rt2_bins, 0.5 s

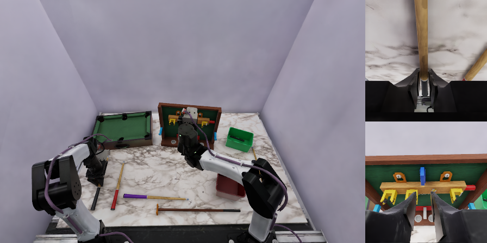R 456 -50 258, 99 -14 0, -14 -99 1, 29. L 258 395 18, -2 1 -100, 3 -100 -1, 13. Camera -96 -5 840, 68 -2 -73, -2 -100 1

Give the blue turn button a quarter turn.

0 133 130 126 127 129 130 173 128 128 128 128 128 128 255
